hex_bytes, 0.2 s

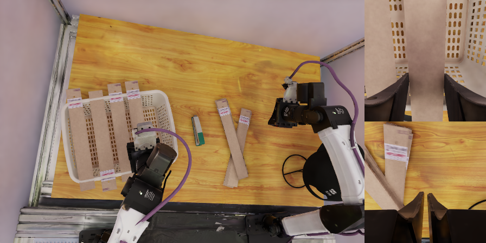R 485 708 108, 2 97 22, 100 -1 -4, 4. L 9 713 -14, -11 85 52, 98 1 18, 43. Camera 827, 19 97 14, 98 -19 0

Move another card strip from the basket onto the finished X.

800800800800800800F2F82B8416F2800800800FEB
